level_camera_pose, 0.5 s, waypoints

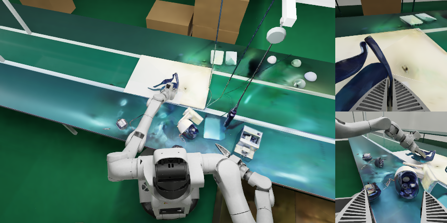R 265 1167 373, -66 37 65, 70 0 71, 104. L 50 1275 930, 38 59 71, 88 0 -48, 6. Camera 1368, -1 87 49, 100 1 0
R566792343434537565570500571104 L512819483538559571588500452006

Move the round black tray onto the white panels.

R566792343435537566571500570105 L513823483539559571588500452000
